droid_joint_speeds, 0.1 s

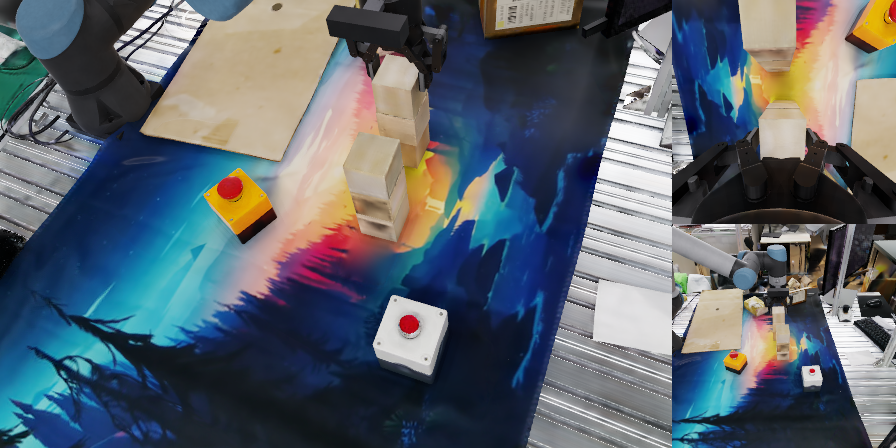R joints -185 -76 102 -117 -90 83, 564 90 169, 0 0 -100, -100 -4 0, 63. Camera 853 -436 770, -37 39 -84, 88 45 -18

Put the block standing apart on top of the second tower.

[-0.01, -0.03, 0.01, -0.03, 0.03, -0.01, 0.00]
